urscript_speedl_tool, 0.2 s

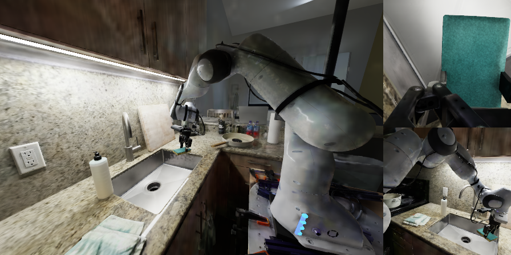R -66 372 835, -17 98 -12, -57 0 82, 65. Camera 429, 0 24 97, 100 2 0

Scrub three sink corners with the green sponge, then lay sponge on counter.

speedl(in_tool([-0.250, 0.108, -0.095, -0.08, 0.02, 0.25]), a=5)
rq_move(180)
